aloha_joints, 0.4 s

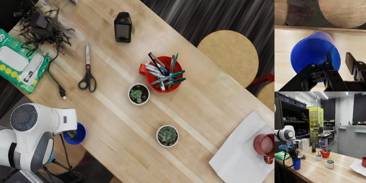R joints 0 -14 28 -159 0 145 28, 337 150 82, 0 -11 -99, 1 99 -11, 32. Camera 498 -44 1159, 9 7 -99, 63 -78 0
[0.005, -0.241, 0.484, -2.776, -0.001, 2.533, 0.483, 0.36]

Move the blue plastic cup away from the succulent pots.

[0.005, -0.239, 0.484, -2.776, -0.001, 2.534, 0.483, 0.00]
